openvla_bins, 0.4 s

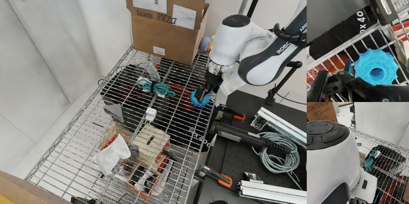R 227 -20 793, 0 60 80, -81 47 -36, 88. Camera 682, 0 -60 -80

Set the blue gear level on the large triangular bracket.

128 136 138 128 127 127 255
